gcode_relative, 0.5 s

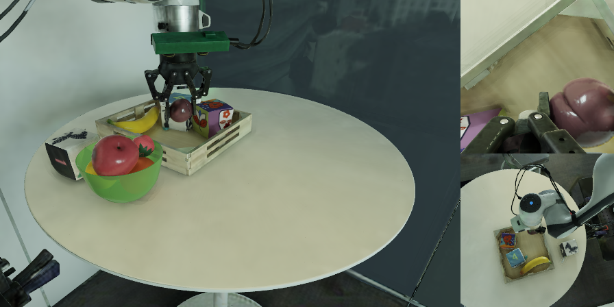R 615 25 112, 1 0 -100, -82 57 0, 55. Camera 147 -429 368, 72 49 -49, 57 -82 3

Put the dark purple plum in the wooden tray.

G91 G1 X0.2 Y-0.5 Z-47.7 A0.2 B0.2 C0.2 S14.2
